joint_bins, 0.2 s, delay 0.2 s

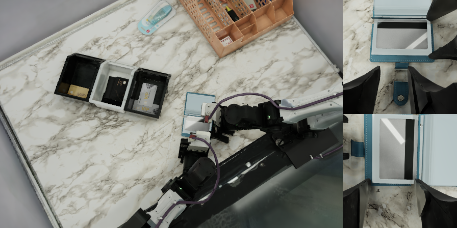R joints 60 77 24 10 6 4, 169 -46 25, 45 58 -68, 78 -62 0, 63. L joints -76 77 13 32 -33 -18, 157 39 40, 71 -55 -44, -62 -78 -1, 39. Camera 49 195 1062, 22 -14 -97, -53 -85 0

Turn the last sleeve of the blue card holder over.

128 130 127 131 128 128 183 128 128 128 128 128 128 110
